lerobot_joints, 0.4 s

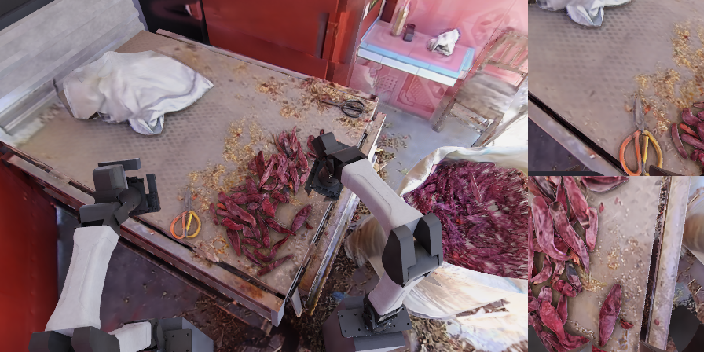R joints 16 97 86 -58 6 43, 341 -198 149, 37 0 -93, -43 -88 -17, 50. L joints 0 73 70 -41 1 -1, 337 306 215, 72 -1 -69, 0 -100 2, 73. Camera -127 -5 971, 57 -4 -82, -10 -99 -3
{"right_j1.pos": 16.4, "right_j2.pos": 96.6, "right_j3.pos": 85.6, "right_j4.pos": -58.3, "right_j5.pos": 6.1, "right_j6.pos": 42.9, "right_grip.pos": 67, "left_j1.pos": -0.2, "left_j2.pos": 73.2, "left_j3.pos": 70.5, "left_j4.pos": -41.1, "left_j5.pos": 0.5, "left_j6.pos": -1.1, "left_grip.pos": 98}

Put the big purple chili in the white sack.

{"right_j1.pos": 22.6, "right_j2.pos": 110.3, "right_j3.pos": 86.4, "right_j4.pos": -60.5, "right_j5.pos": 9.6, "right_j6.pos": 61.9, "right_grip.pos": 68, "left_j1.pos": -0.2, "left_j2.pos": 73.2, "left_j3.pos": 70.5, "left_j4.pos": -41.1, "left_j5.pos": 0.5, "left_j6.pos": -1.1, "left_grip.pos": 98}
